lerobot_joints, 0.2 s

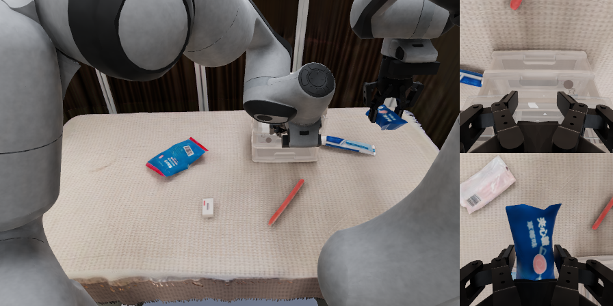R joints -7 5 -9 -121 -2 116 121, 491 -399 230, -17 0 -98, 1 100 0, 48. L joints -44 25 4 -116 61 157 40, 533 -172 144, 57 -1 -82, -1 100 -2, 54. Camera -153 -36 675, 75 5 -66, 4 -100 -3
{"right_j1.pos": -7.2, "right_j2.pos": 4.8, "right_j3.pos": -8.8, "right_j4.pos": -120.9, "right_j5.pos": -2.2, "right_j6.pos": 116.0, "right_j7.pos": 120.9, "right_grip.pos": 56, "left_j1.pos": -43.8, "left_j2.pos": 24.6, "left_j3.pos": 4.3, "left_j4.pos": -115.6, "left_j5.pos": 60.8, "left_j6.pos": 157.1, "left_j7.pos": 40.0, "left_grip.pos": 63}

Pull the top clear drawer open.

{"right_j1.pos": -7.2, "right_j2.pos": 4.8, "right_j3.pos": -8.8, "right_j4.pos": -120.9, "right_j5.pos": -2.2, "right_j6.pos": 116.0, "right_j7.pos": 120.9, "right_grip.pos": 10, "left_j1.pos": -47.9, "left_j2.pos": 17.9, "left_j3.pos": 4.2, "left_j4.pos": -124.8, "left_j5.pos": 64.9, "left_j6.pos": 155.2, "left_j7.pos": 33.2, "left_grip.pos": 72}
